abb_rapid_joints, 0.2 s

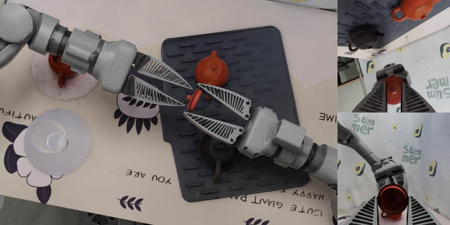R joints -26 -55 -103 -73 80 60 51, 309 -28 191, 25 96 12, 97 -25 0, 53. L joints -7 39 131 -56 102 64 62, 320 6 194, -17 -95 -27, 90 -26 36, 26. Base. Camera 91 -9 1035, 22 4 -98, 17 -98 0
T_ROB_R: MoveAbsJ [-26.0,-54.5,-103.3,-73.4,79.9,59.6,50.7], vmax, fine, tool0;
T_ROB_R: g_MoveTo 52.7;
T_ROB_L: MoveAbsJ [-6.5,38.8,131.4,-55.7,102.2,64.3,62.2], vmax, fine, tool0;
T_ROB_L: g_MoveTo 26.4;
Set_base [0.0,0.0,0.0];

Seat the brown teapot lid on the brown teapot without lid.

T_ROB_R: g_MoveTo 48.5;
T_ROB_L: MoveAbsJ [-7.1,38.9,132.0,-56.9,103.3,64.1,60.4], vmax, fine, tool0;
T_ROB_L: g_MoveTo 28.0;
Set_base [0.0,-0.1,0.0];
